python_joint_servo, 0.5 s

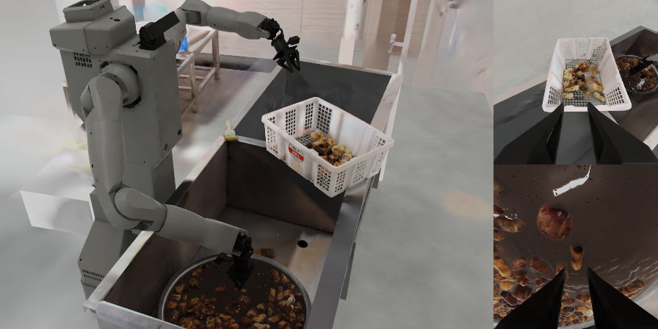R joints -52 -49 91 79 50 35 47, 533 -292 -240, 0 0 -100, 18 98 0, 35. L joints 68 104 -66 -116 80 35 24, 511 447 313, 66 -43 -61, -55 -84 -1, 39. Camera 968 -1457 1149, -28 78 -56, 94 34 0
right.servo_j([-0.902, -0.855, 1.587, 1.371, 0.868, 0.606, 0.820])
right.gripper.move(0.035)
left.servo_j([1.185, 1.817, -1.152, -2.029, 1.404, 0.607, 0.426])
left.gripper.move(0.039)

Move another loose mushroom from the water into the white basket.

right.servo_j([-0.878, -0.818, 1.599, 1.306, 0.902, 0.603, 0.770])
right.gripper.move(0.036)
left.gripper.move(0.040)
